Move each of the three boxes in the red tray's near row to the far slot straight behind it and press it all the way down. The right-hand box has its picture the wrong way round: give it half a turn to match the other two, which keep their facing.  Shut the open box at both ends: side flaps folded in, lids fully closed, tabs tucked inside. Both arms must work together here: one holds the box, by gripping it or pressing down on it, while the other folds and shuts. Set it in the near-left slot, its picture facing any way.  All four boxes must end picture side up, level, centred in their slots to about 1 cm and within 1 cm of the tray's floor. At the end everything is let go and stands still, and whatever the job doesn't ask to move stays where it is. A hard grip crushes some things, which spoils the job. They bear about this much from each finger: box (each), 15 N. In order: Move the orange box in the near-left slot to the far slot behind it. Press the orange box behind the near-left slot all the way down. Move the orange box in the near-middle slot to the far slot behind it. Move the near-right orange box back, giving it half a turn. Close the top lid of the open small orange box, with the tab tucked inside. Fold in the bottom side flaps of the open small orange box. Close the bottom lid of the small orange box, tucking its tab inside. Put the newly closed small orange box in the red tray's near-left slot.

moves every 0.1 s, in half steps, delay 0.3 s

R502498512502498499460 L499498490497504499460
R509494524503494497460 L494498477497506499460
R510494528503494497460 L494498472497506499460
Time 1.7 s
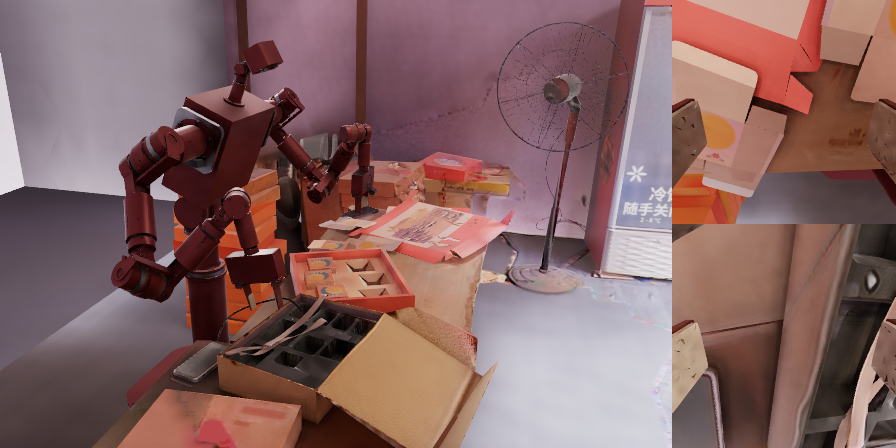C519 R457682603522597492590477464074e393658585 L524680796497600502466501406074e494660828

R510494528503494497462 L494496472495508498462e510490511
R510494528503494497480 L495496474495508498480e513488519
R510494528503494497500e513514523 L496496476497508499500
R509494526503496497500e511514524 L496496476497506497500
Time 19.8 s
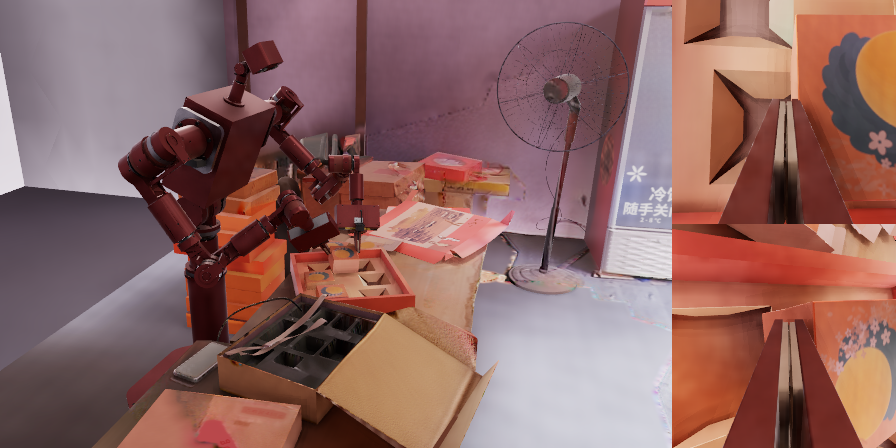C519 R496685705539576552589454500000e414670642 L519686707501587451402492483000e502652805

R520500503497500499500e507494519 L516502503
R518500504 L514502503498500501500
R515498501 L509500501
R513498502 L509500501
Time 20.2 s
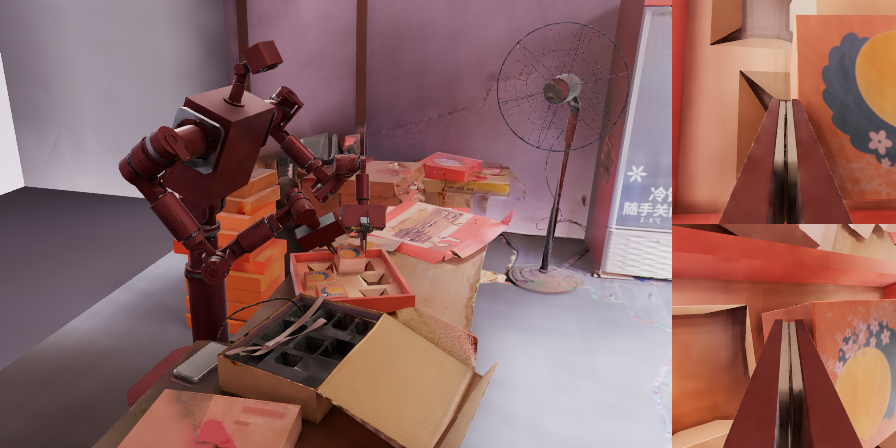C519 R500685706539577550589454501000e418668644 L524686708501586449402491483000e503652807

R513500502497500499500 L509500501498500501500
R513500502 L509500501
R513498502 L509500501498500501500
R511498502 L507500502
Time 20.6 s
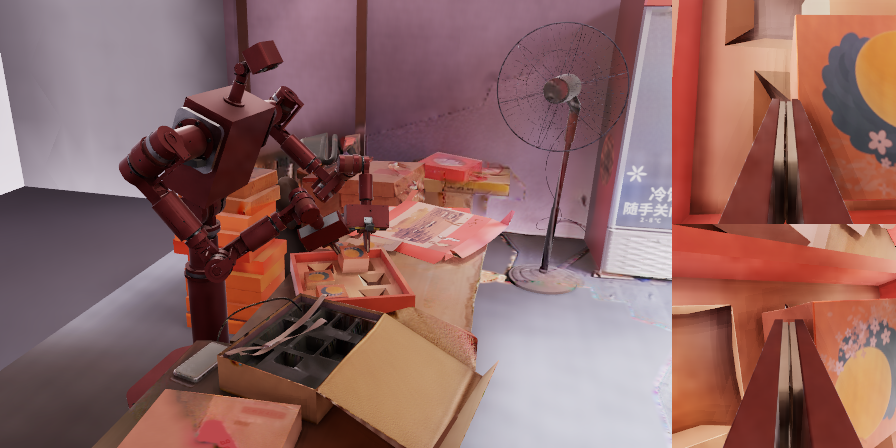C519 R503685707539578549589454502000e420667646 L527686708501586449402491483000e504651808

R511500500 L506500500
R511500500497500499500e500498513 L506500500498502501500
R509498501e501498515 L504500501
R507498502 L503502501
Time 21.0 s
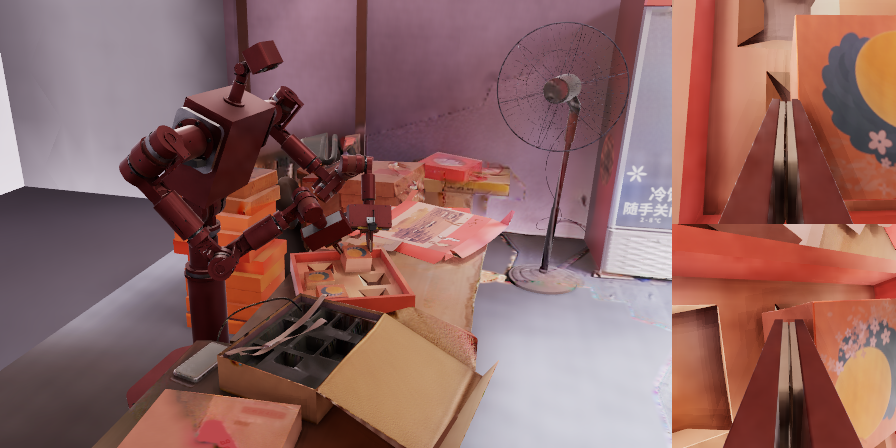C519 R505685707539578549589454502000e422666646 L529686709501585448402491483000e504651809

R506500500 L502500499
R506500500 L502500499
R506498500 L503500501
R507498502 L502500499498500501500
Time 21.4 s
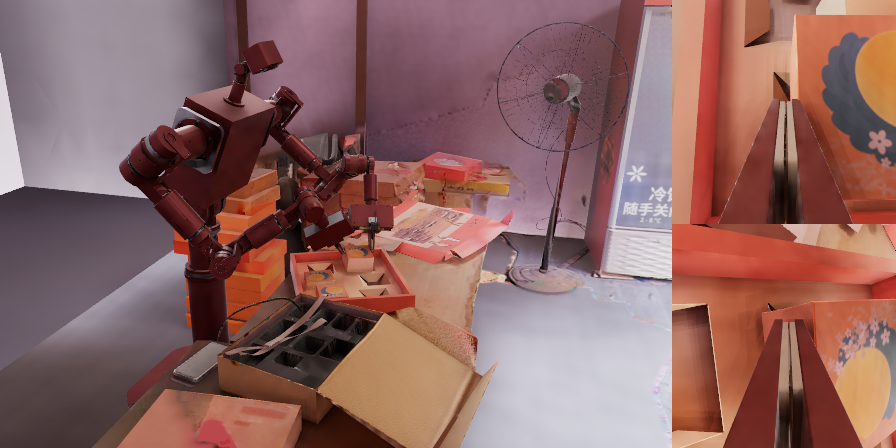C519 R506685707539578548589454503000e422666648 L530687709501585447402491483000e504651809

R509498501 L504500499
R506500500
R506500500 L502500499
R506498500499500498500 L503500501
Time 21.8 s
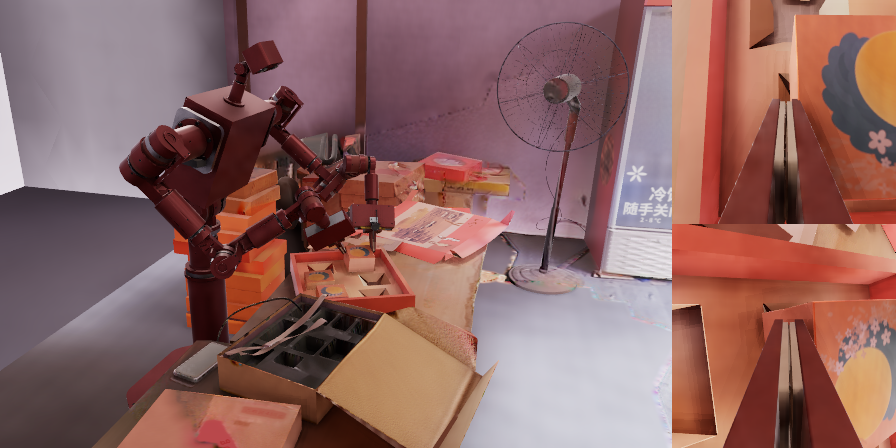C519 R507685707539579548589454503000e423665648 L531686709501585447402491483000e505650809

R506498500 L503500501
R506500500 L502500499
R506500500 L502500499498500501500
R504498501e500498511
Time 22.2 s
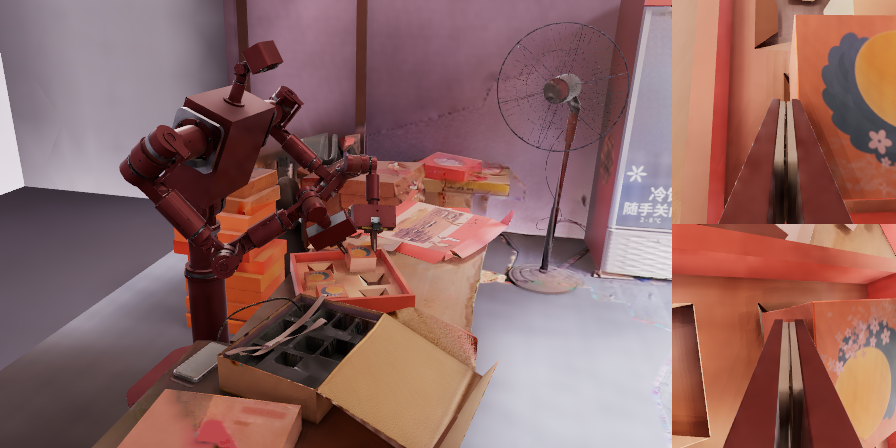C519 R508685708540578548589454503000e423665648 L532687709501584447402490483000e505650810

Re500498511
hold
hold
hold
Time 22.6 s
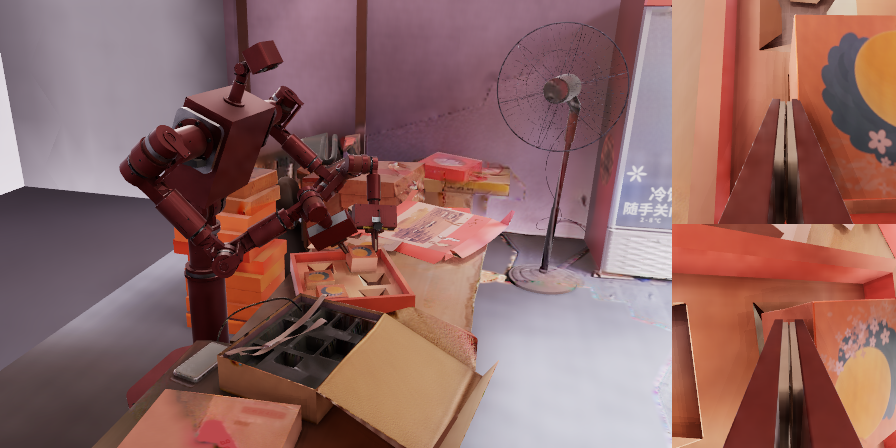C519 R509685708540578548588453503000e424665649 L533686709501584446402490483000e505650810

R500504506484502497500 L496502506484502497500
R498506513470502494500 L494504513472502493500
R498502513477500495500 L494508513480500497500
R498502511480500497500 L493506511482500498500
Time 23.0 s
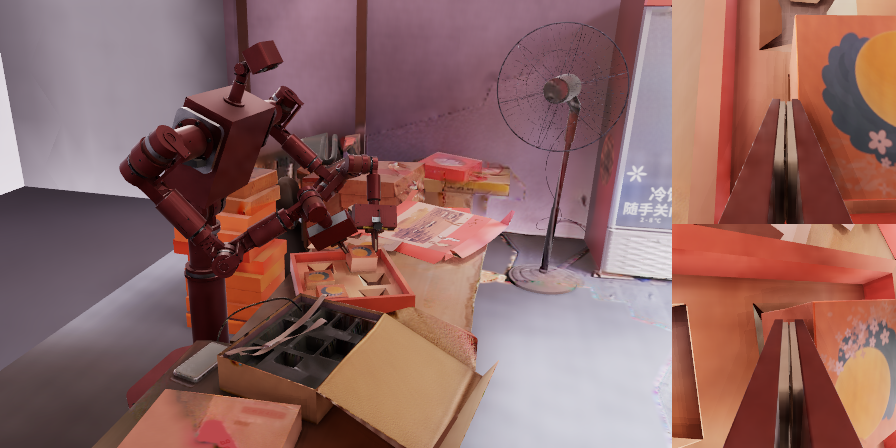C519 R509685708540579546588453504000e424665650 L533686709501583444402491484000e504651811

R498504511477500495500 L493502511477502495500
R499500509483500495500 L493504511482500498500
R501500504493500498500 L497504503494500500500
L497504499
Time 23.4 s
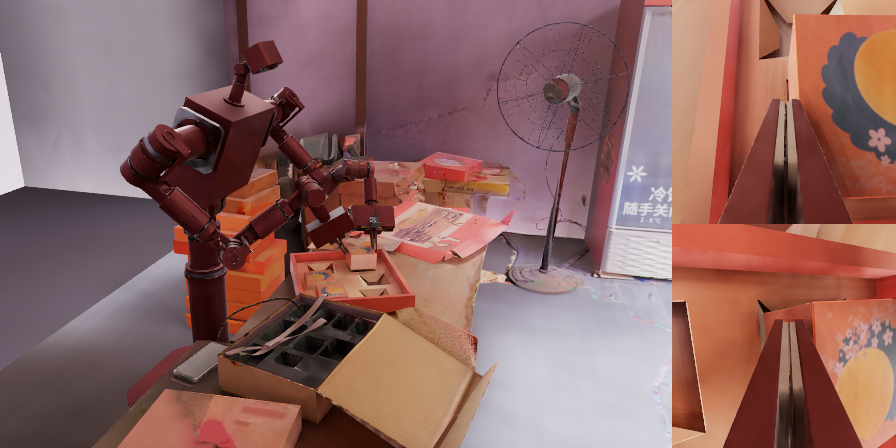C519 R508686710543585531587452512000e427662654 L532687712504572431401493487000e497657821

R502502499e491502512 L497504499
R502506499e489504510 L497506499
R500504500 L498506501
R502500499
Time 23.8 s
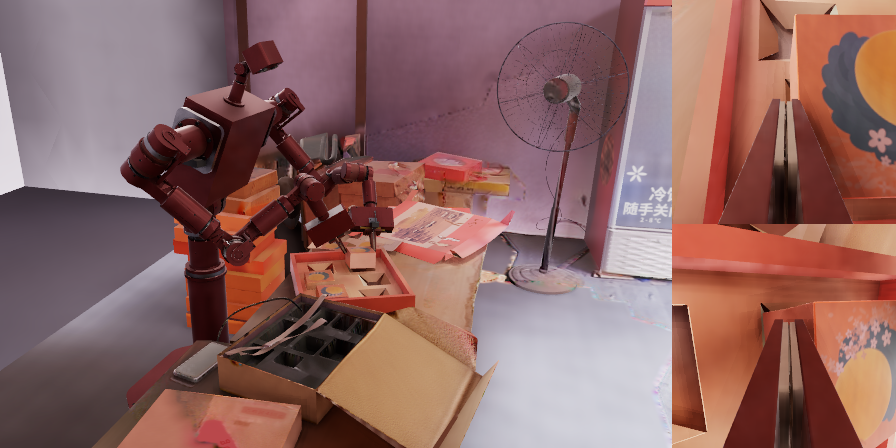C519 R508687711544586526586452514000e427661656 L532687712505568427401492487000e494659825

R504502501 L500502500
R507502502 L502502499
R506500500 L502502499
R503500501 L500502500
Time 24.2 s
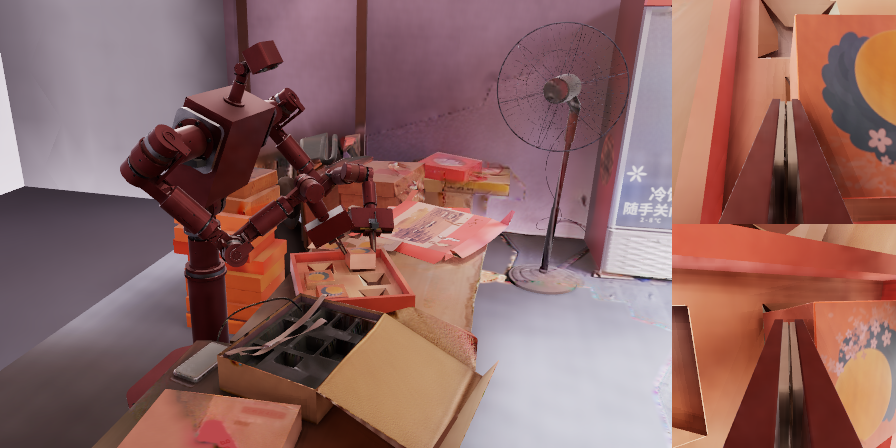C519 R508688711544586526587452514000e426662657 L532688712504568427401492487000e494659825

R501502504 L497502503
R499502504 L496502506
L495502504
L496502501
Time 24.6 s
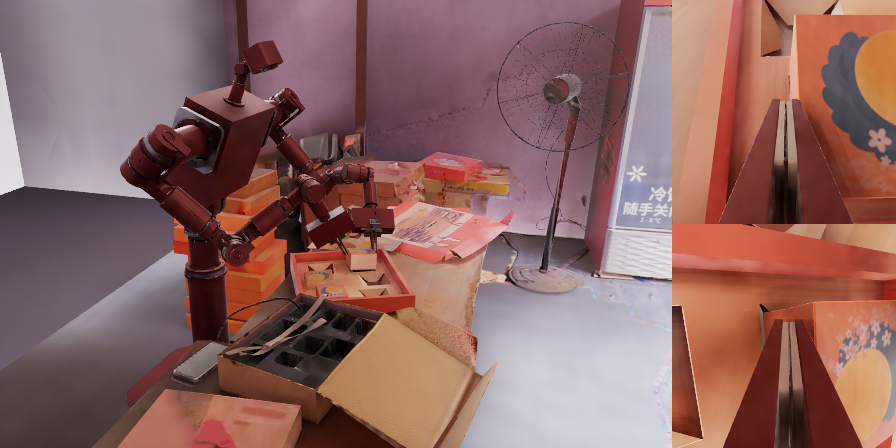C519 R509688712544586526586452514000e427662657 L533688713505568427401493487000e494659825

R501500504 L497502503
R500500506 L496500506
L497502503
hold
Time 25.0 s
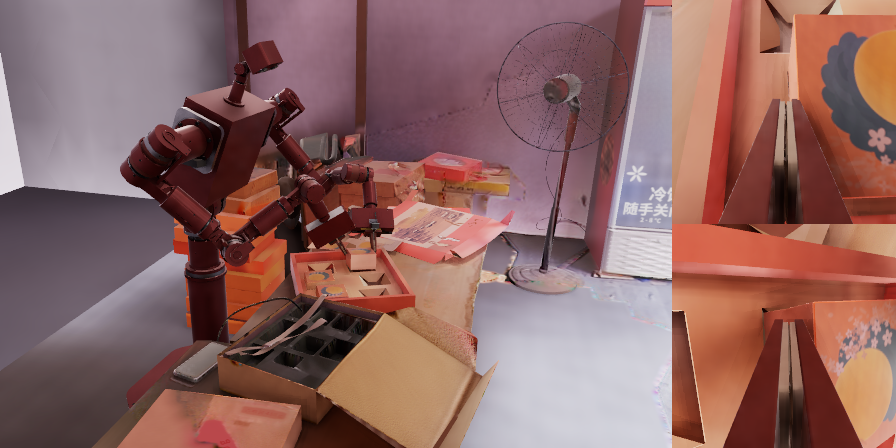C519 R509688712544586526587452514000e426662658 L532689713505568427401493487000e494659826

R502502499
L497504499
R501504497504500499500 L497504499503500501500
R501506497506500500500 L497504497504500501500
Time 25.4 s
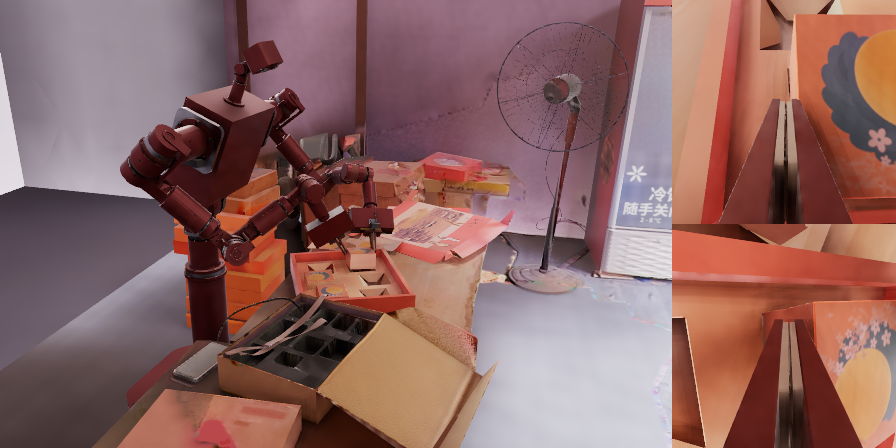C519 R508688713544586526586452514000e426662658 L532689714505568427401492487000e494660826

R501506496 L497504497506500500500
R501504497504500501500 L497504497
R501504497504500501500 L497504497504500501500
L497504499
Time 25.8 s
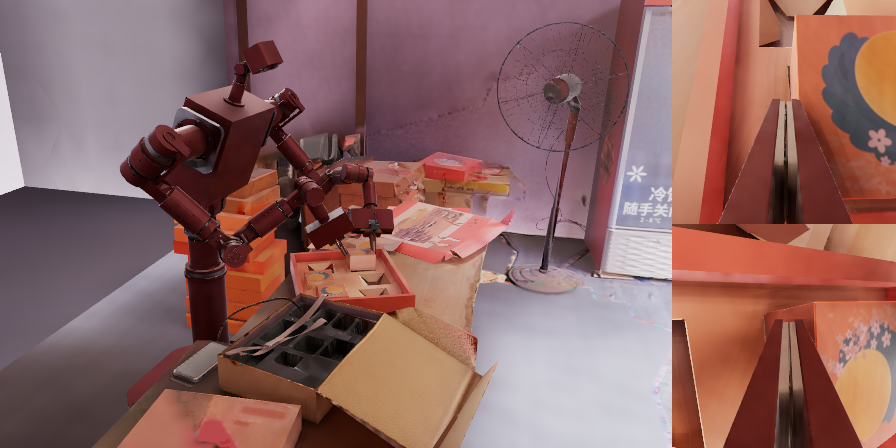C519 R508689713544585528586452513000e425662657 L532690714505570428401493487000e494659825

R501502497504500501500 L499502496504500499500
R501502497507500502500 L497502497506500500500
R501504496507500502500 L497502497506500500500
R501502496 L499502496506500500500
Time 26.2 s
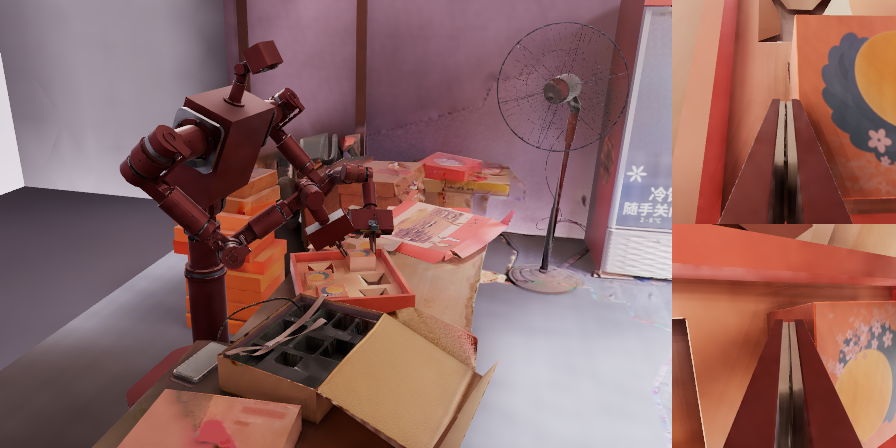C519 R508690713543585531587452512000e424663657 L532690714505572431401494486000e495659824

R501504496504500501500 L498504494
R501504497506500500500 L496502495504500501500
R501504497506502500500 L497502497506500500500
R501502497 L499502496
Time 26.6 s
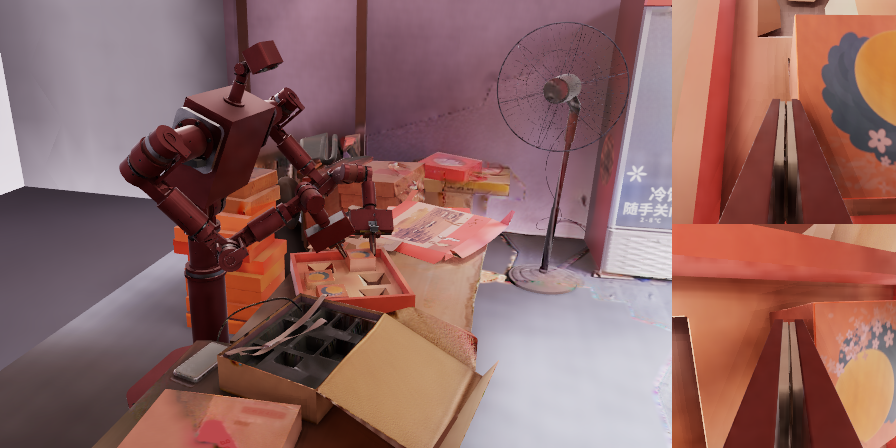C519 R508691712542584534587452510000e423664655 L532691713505575434401495486000e496658822

hold
hold
hold
hold
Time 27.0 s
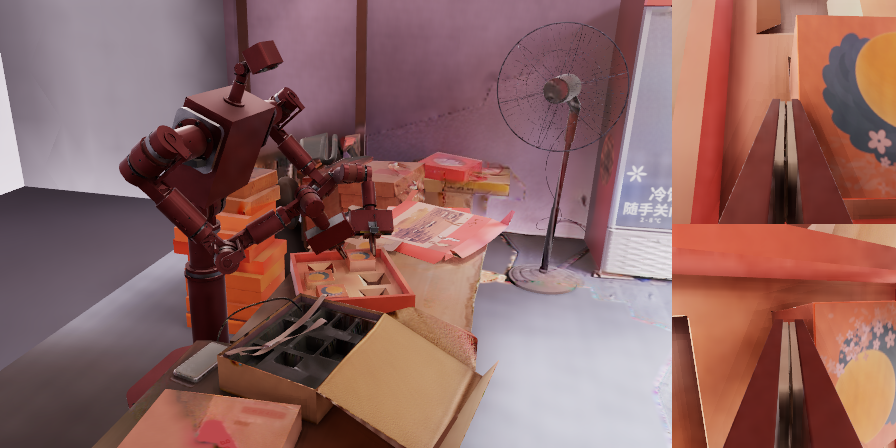C519 R508692712542583536587452508000e422665655 L532691713506577436401496486000e497657820

R502510499 L497512499
R501520497 L497522499
R499516498 L497516499
R500510500 L497510499
R502510499 L497510499
R499508498 L500508500
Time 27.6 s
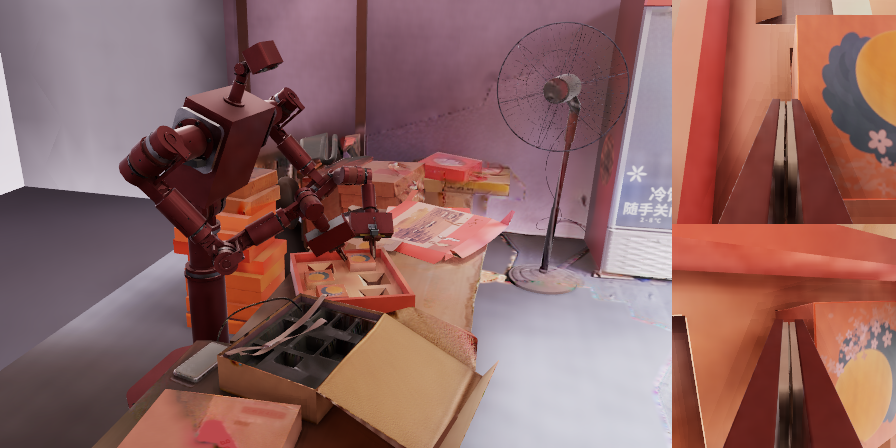C519 R508694712543583537587452508000e421665654 L532694713506577436401495485000e496658820

R497502499 L503504501
R490490497 L503492501
R484482497 L504482501
R477466495 L506464500
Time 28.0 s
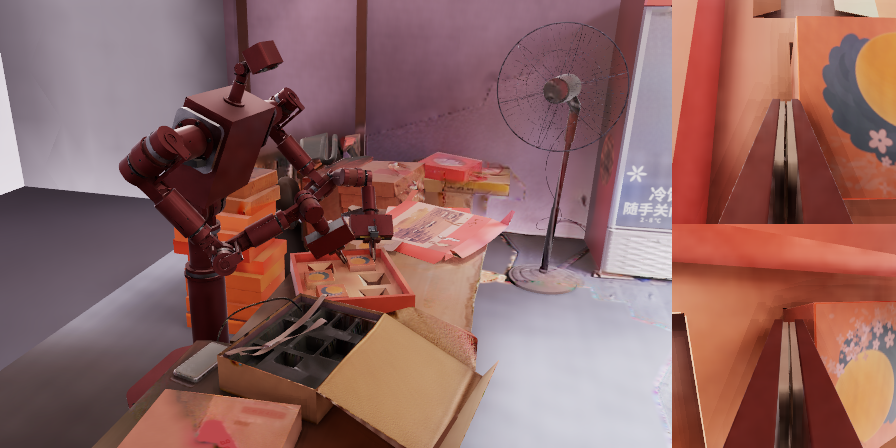C519 R508695711543583537587452507000e420666654 L532695712506577436401495486000e496658820

R470452494 L504450501
R482470498e507498491 L504468501
R496492499e507498489 L502492499
hold
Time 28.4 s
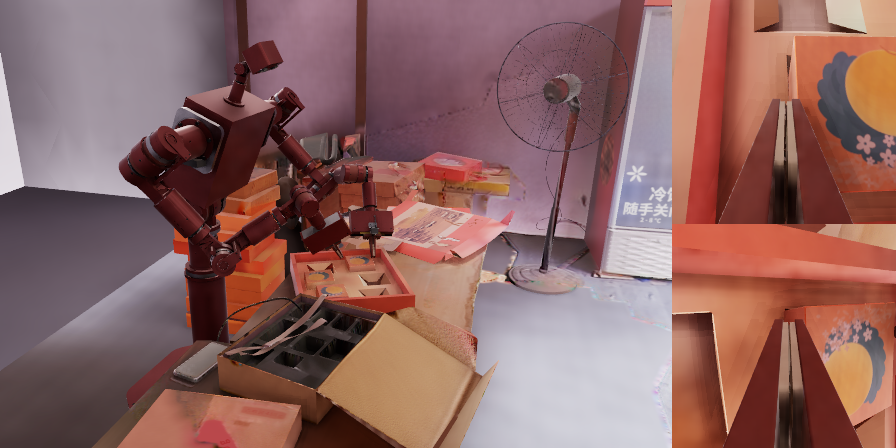C519 R504689711543582536587451508000e420666654 L532691712505577436401495486000e498657820

hold
hold
R499496490505508502500 L490496495502492506500
R497490480510516505500 L481490490501484510500
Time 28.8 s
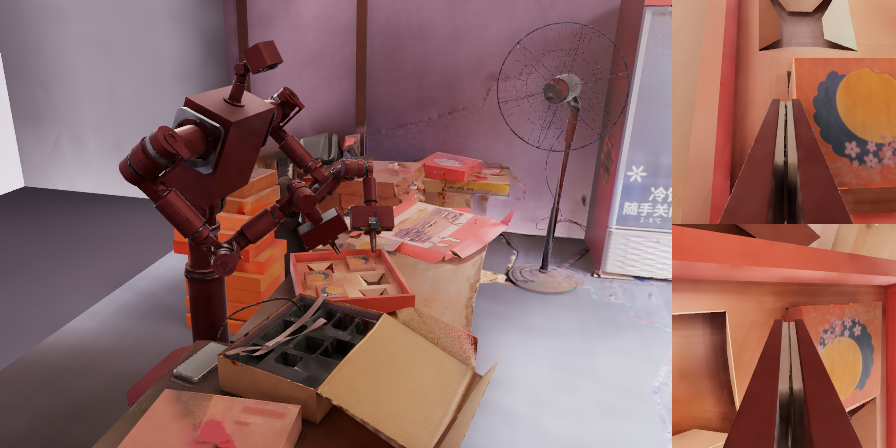C519 R503687710543582536587451508000e420666653 L532688712505577436401495487000e499656819

R496488476510520505500 L476488487500482511500
R494490477508520506500 L476492487500482513500
R494492477508520506500 L476494485500482513500
R495494474510520505500 L476494485500480513500
R495496474510520505500e489508487 L474494486500480513500
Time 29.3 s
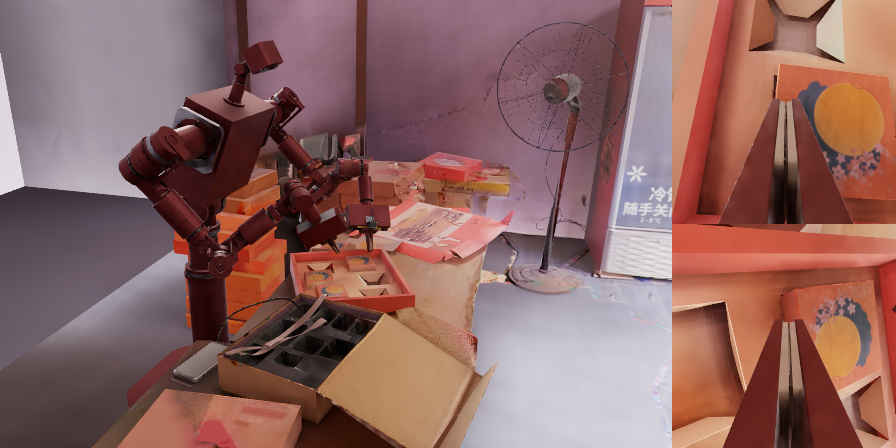C519 R502685707545581537588454495000e418667653 L528686710506578437404487475000e497657816

R495496474508520506500e492506484 L474496486498482513500
R494496472508520504500 L474496488498482513500
R492496473510520505500 L474498488500482513500
R492498473510520505500 L474498486500482513500
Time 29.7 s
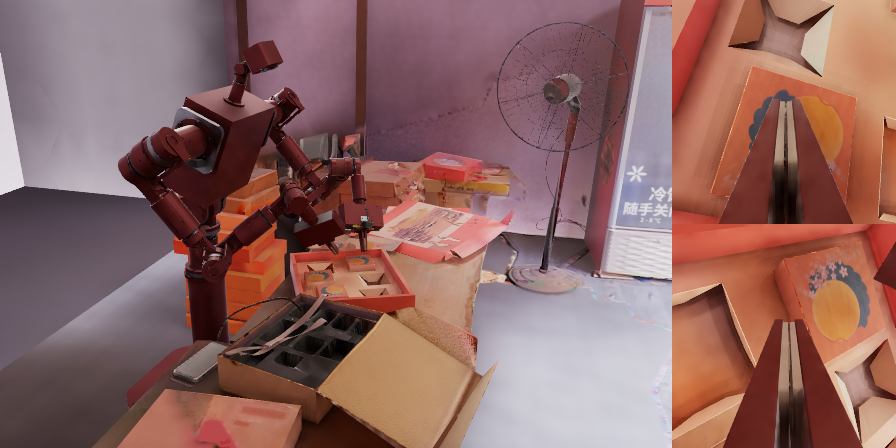C519 R501683701547581535588458478000e415668652 L523685707508578438411478461000e494660812

R495498474508520506500 L476498485500482513500
R497500486505510502500e500504481 L486498490500490506500
R496500484505512502500e500504477 L484498491500490506500
R496498476508518504500 L479498488500484511500
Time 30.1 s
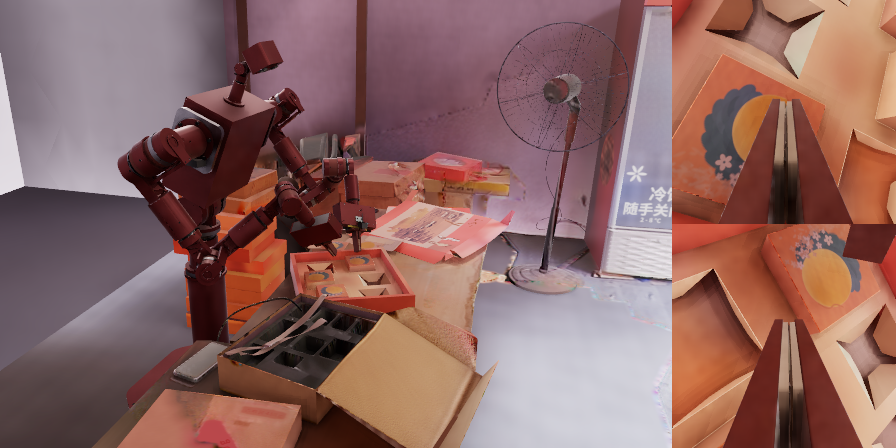C519 R500683696550580533585463462000e412670652 L518684705508579439420469449000e490662807

R495498474508520506500 L474500486500482513500
R496500484505510502500 L485500493500490506500
R496500484505510502500 L484500491498490507500
R494502477508518506500e493504486 L479500488500484511500
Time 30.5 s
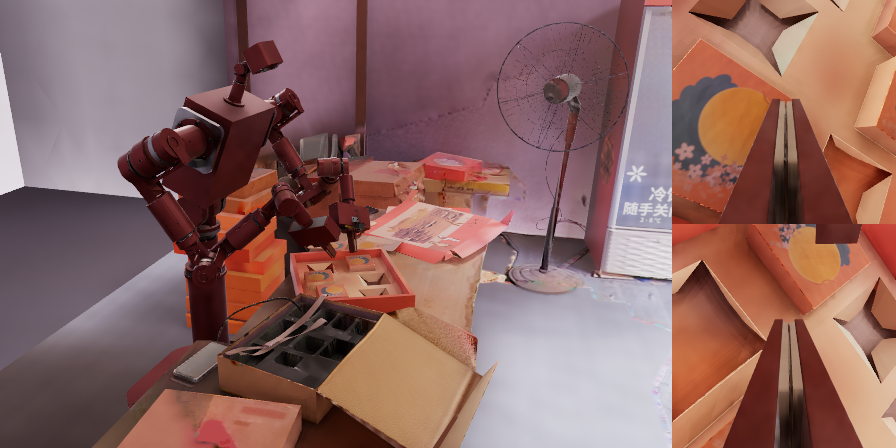C519 R499682692551580532581468451000e411671649 L514684703509580440428464441000e486663804

R494502472510520505500e492506484 L474500486500482513500
R496500484505510502500 L484498491500490506500
R496500484505512502500 L484500491501490508500e506496498
R496500476508518504500 L479502488500482513500e502496495
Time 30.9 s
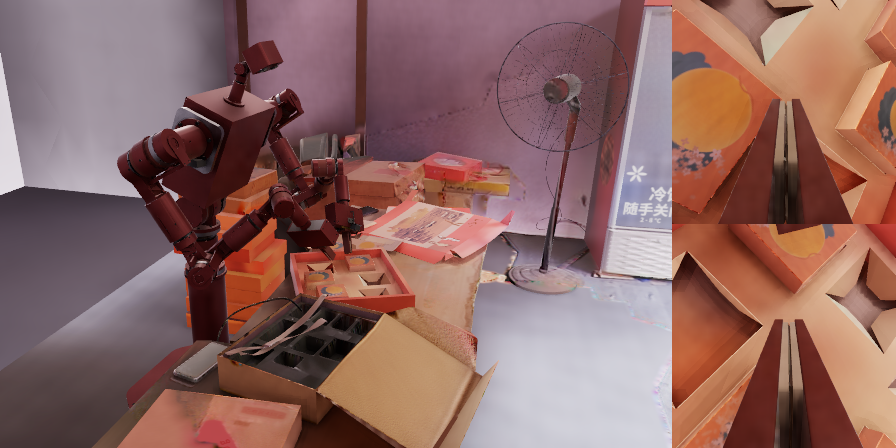C519 R498682687553580530575473440000e409671649 L510684701510580441437459434000e483664800

R495502474508520506500 L476500487500482511500
R496502484506512504500e496502489 L485500493500490506500
R495502485505512502500e495504485 L485502493500490506500
R494502477508516504500 L479502488500484511500e499498492
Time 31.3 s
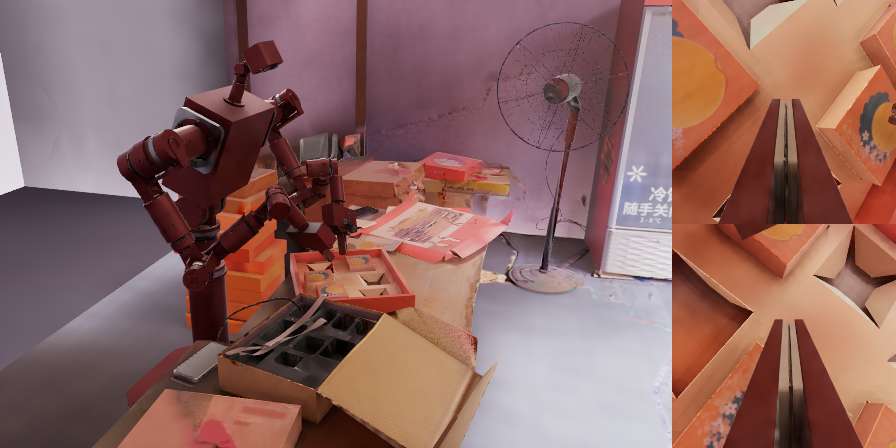C519 R498682683554579528569478431000e407672648 L506684698510581442449455427000e481664798

R495502474510520505500 L474502486498482513500e501496491
R495504474510520505500 L476502487500482513500
R493504475508520506500 L476502485500482513500
R492504473508520506500 L476504485500482513500
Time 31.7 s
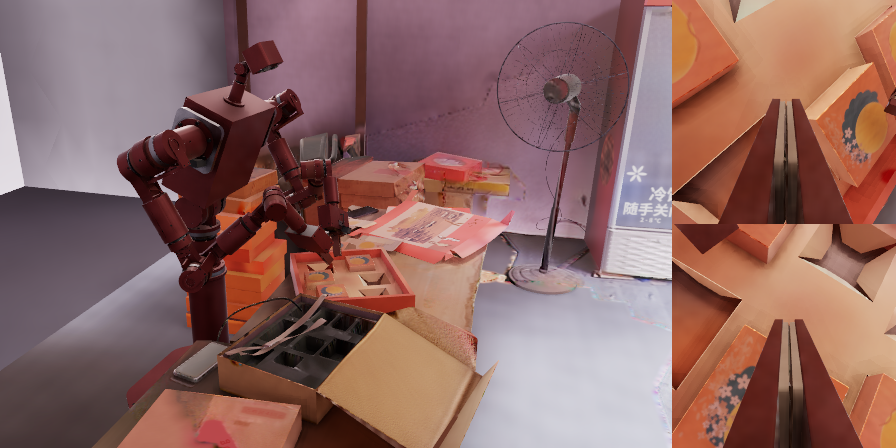C519 R497683679555579527561484422000e405673647 L502685696511582444460452422000e479664795

R496502484505512502500 L485502493500488506500e513494500
R497504486505510502500 L485502493500490506500e521492505
R495506481508514504500e492502490 L486504490499486509500
R494506479508516504500e492504490 L481504490500486511500
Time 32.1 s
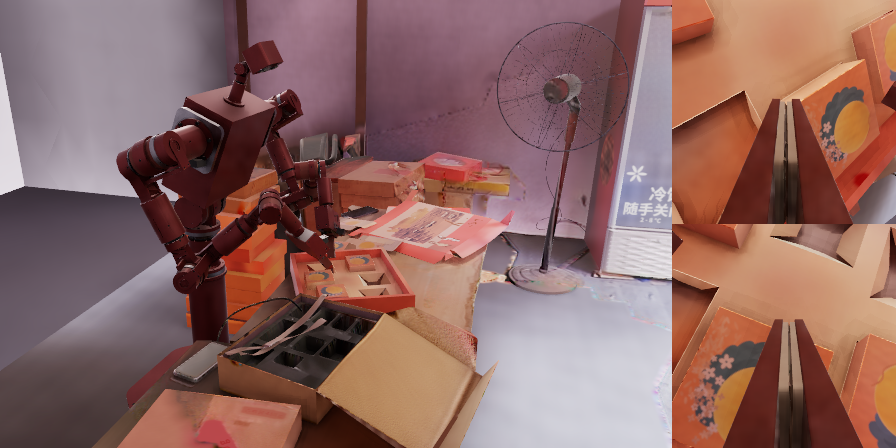C519 R495683674555580524550491414000e402673648 L497685694510583445475448418000e476665792

R496504482505514502500 L482504492501488508500e504496494
R496504484505512502500 L484504491500488506500e515494499
R497506486506512504500 L489504493500490506500
R497506486505510502500 L489504493500492506500
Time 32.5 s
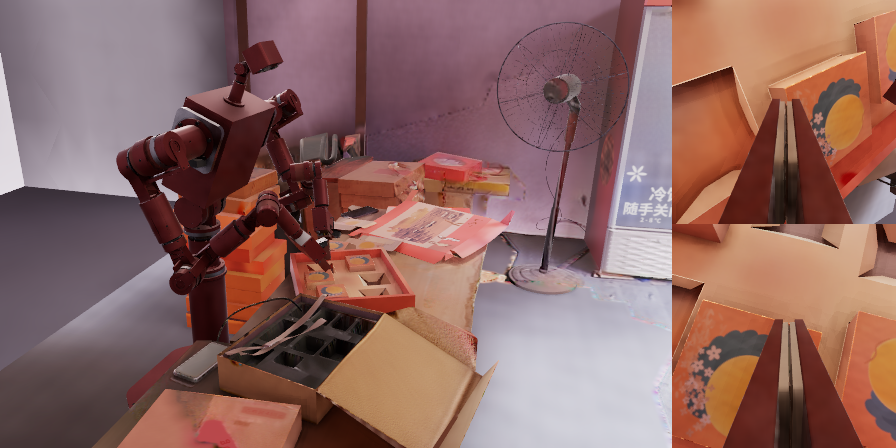C519 R495684670556580522541496409000e401674647 L494686692510583446487447416000e476664791

R498504488505508502500 L489504493500492506500
R498504488505510502500 L489504493499492504500e516494503
R499504490503508501500 L490502495499492504500e525492504
R497504492503506501500 L495502498
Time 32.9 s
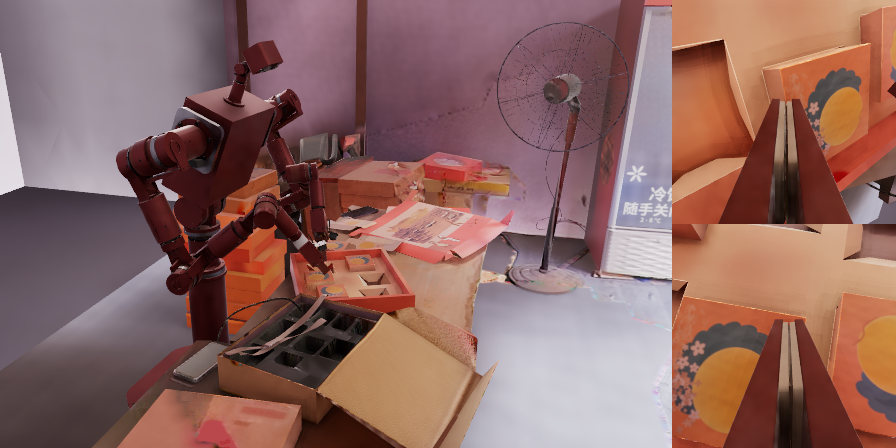C519 R494685667556580521534500406000e399674648 L491687690510584447495447415000e477663790

R498502494503506501500 L495502498499496504500
R498504494503506501500e499502490 L494504496499494504500
R498504494503506501500e500502487 L494504496499494503500e518492502
R498504494 L494504496499496503500e525490504
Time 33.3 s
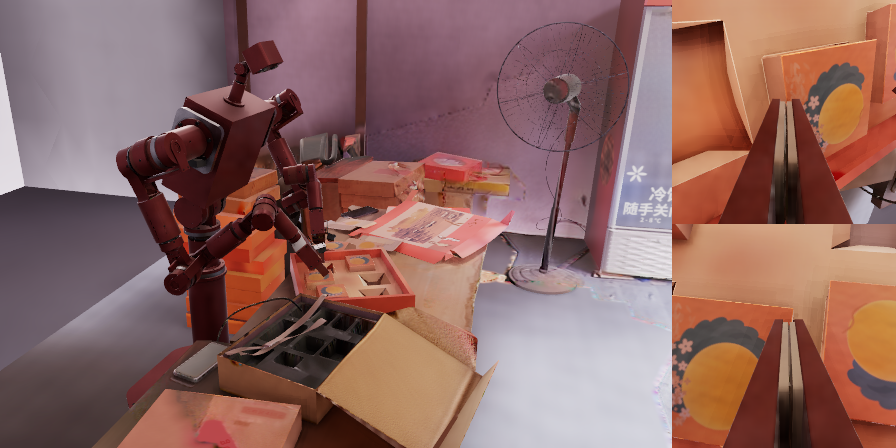C519 R494686665556580519529503404000e398674649 L489688690510584447501447415000e479662790

R501504496503504501500 L497502499501498502500
R501502496 L497502499501496502500
R499502496501504502500 L497502497
R499504496 L495502498501498502500e520490501
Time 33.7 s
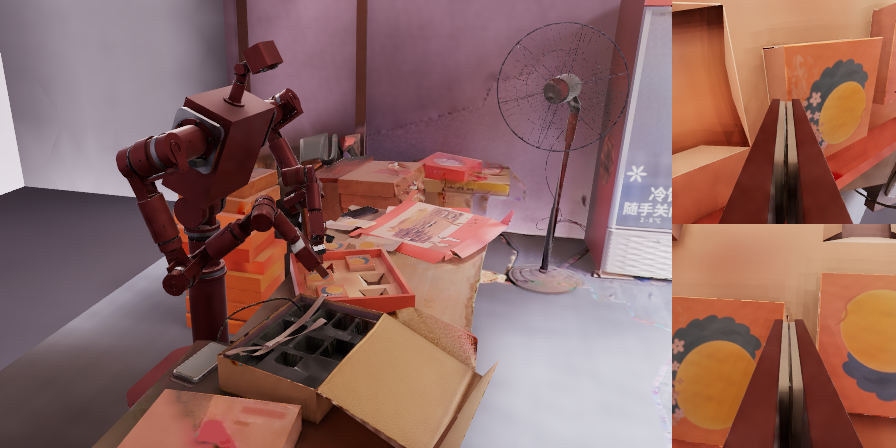C519 R493687664556581519525505403000e398674648 L488689689510584447506446416000e481661790

R499502496503504501500 L497502497499496504500e524488502
R498502494 L501502497
R499504496503504501500 L497502499501496502500
R499504496 L496502499
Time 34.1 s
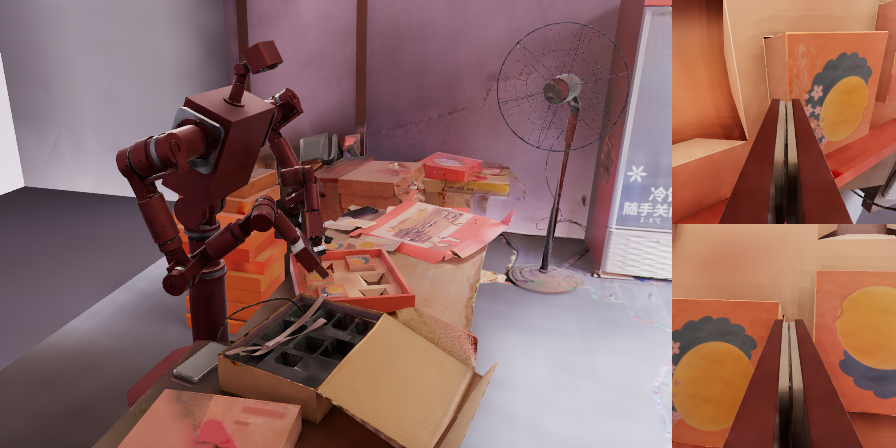C519 R493687664556581518522506403000e397674648 L487689689510585448509447416000e482661790

R499502496502504499500 L495502498501498502500e515492501
R499502496 L497502497499496503500e520490503
R499504496501504502500 L499502498
R499502496
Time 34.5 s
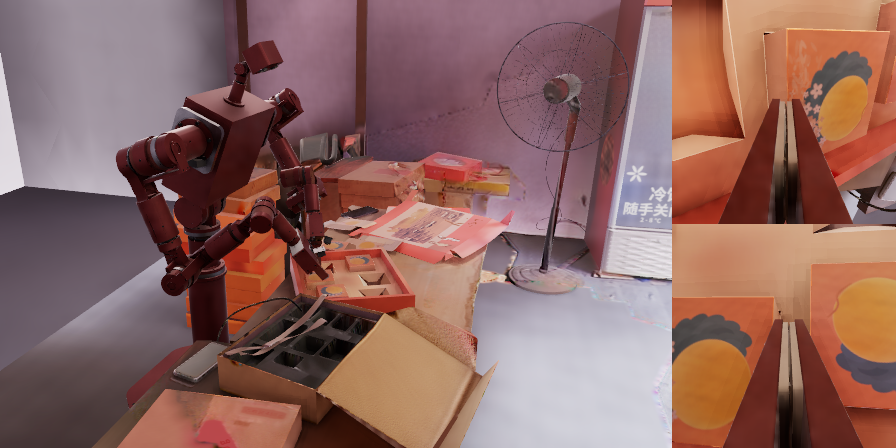C519 R493688663556581518520508402000e397674648 L486689688509585448512447416000e484660790

hold
hold
hold
hold
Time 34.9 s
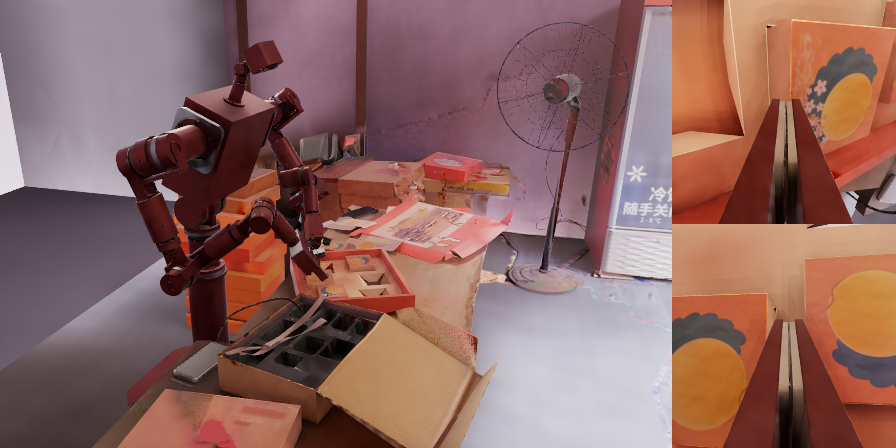C519 R493688662556581517518508402000e396674648 L486690688510585448514447416000e485659790

R500502500 L500502500
R500504500
R498504501 L500504500
R498504501 L500504500
R498506501 L498504501e518490504
R499506503 L498504501e523488505
R498506501 L503504501
R498504501 L501504502
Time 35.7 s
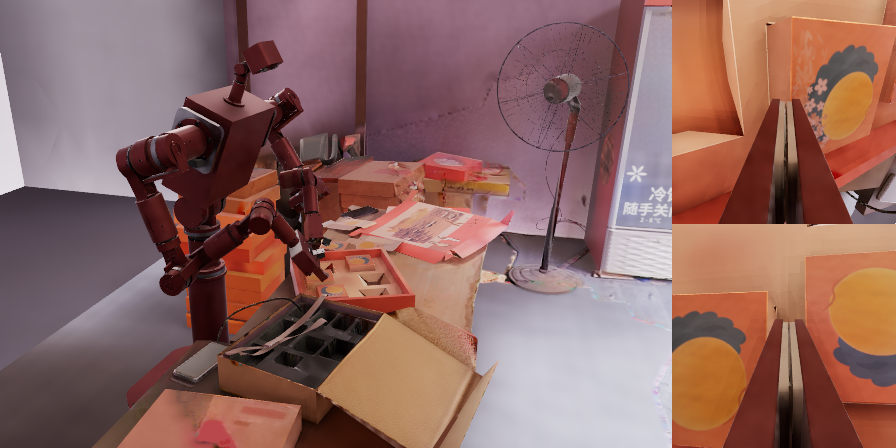C519 R493689662556581517518509402000e395674649 L486691688510585448514447416000e486659790

hold
R500504500 L500504500
R500506500 L500506500
R500506500 L500506500e516492503
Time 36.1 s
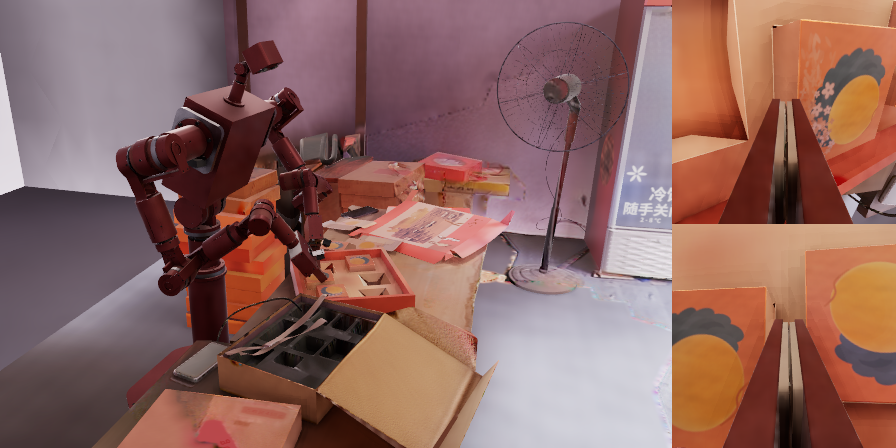C519 R492690662556581517517509402000e395674649 L486691688510585448514447416000e488658791

R500506500 L500504500e518490502
R500506500 L502504499
R501504502 L500506500
R501504502 L500504500
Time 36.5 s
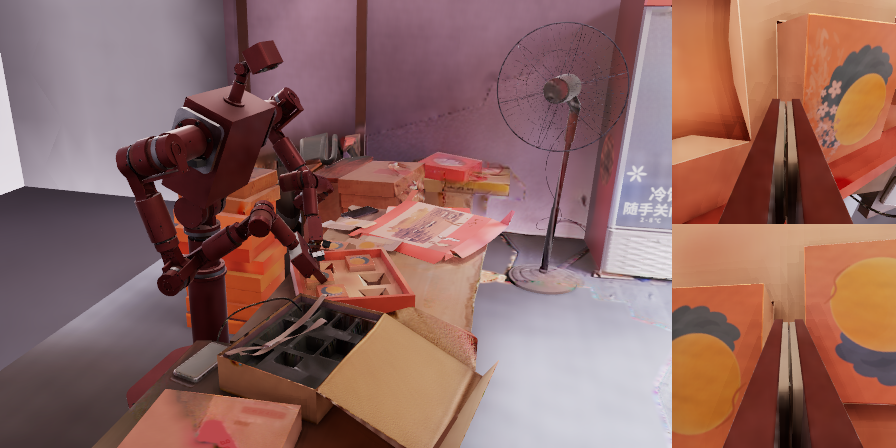C519 R492691662556581517517509402000e394675649 L486692688510585448514447416000e489658792

R500506500 L500504500
R498506501 L500506500
R498506501 L500506500e511494502
R500504500 L500504500e513492502
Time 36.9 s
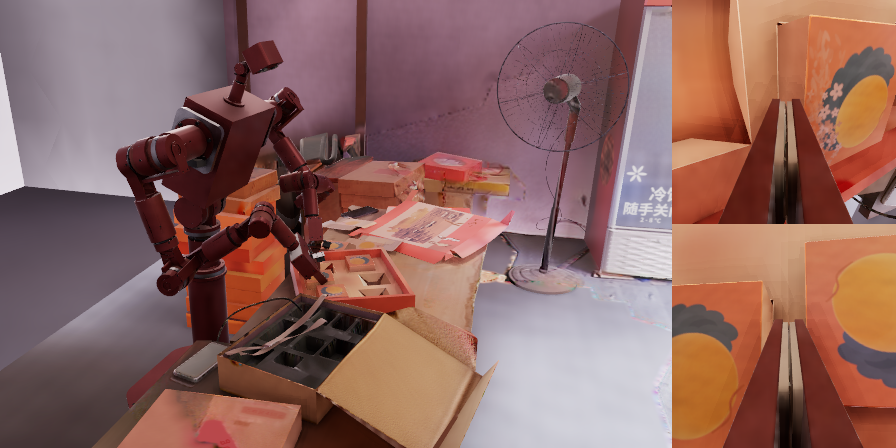C519 R493692662556581517517509402000e393675649 L486693688510585448514447416000e490657792

R500504500 L502504499
R499506503 L499504498
R499506503 L499504498
R500506500 L500506500
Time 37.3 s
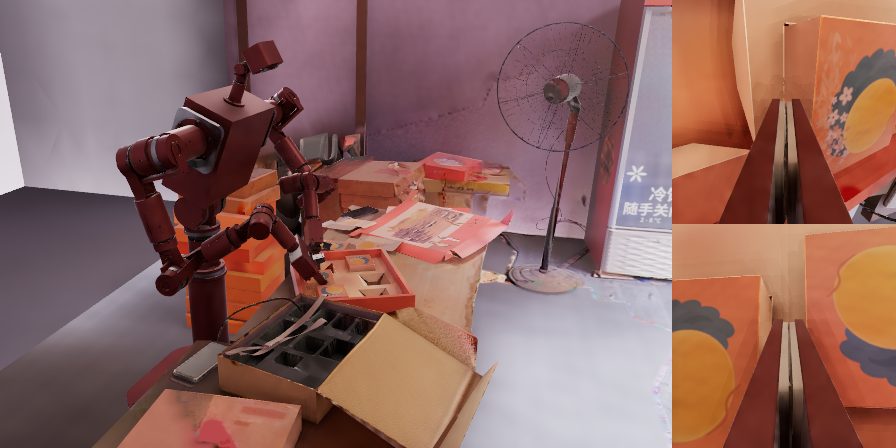C519 R492692662556581517517509402000e393675649 L486694688510585448514447416000e491656793

R500506500 L500504500
R499504503 L500504500
R499504504 L501504497e510492499
R499504504 L501504496e511490496
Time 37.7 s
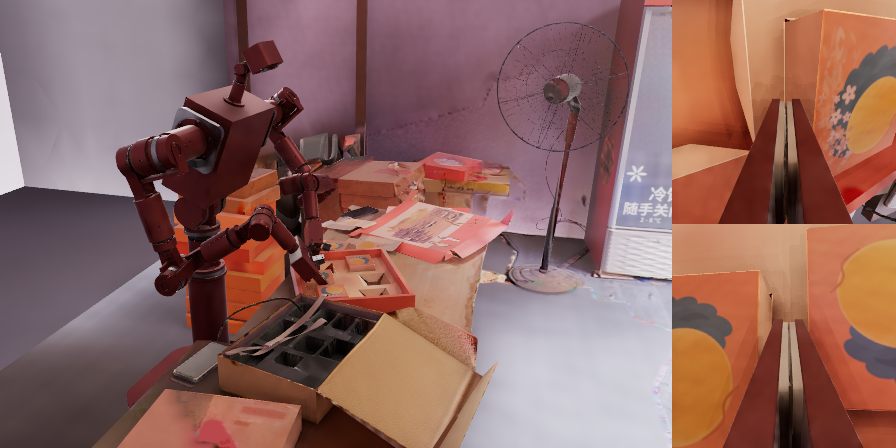C519 R492694662556581517517509402000e392675649 L486695688510585448514447416000e491656793

R499502504 L502502495
hold
R499500503 L501500497
R499502503 L501500496
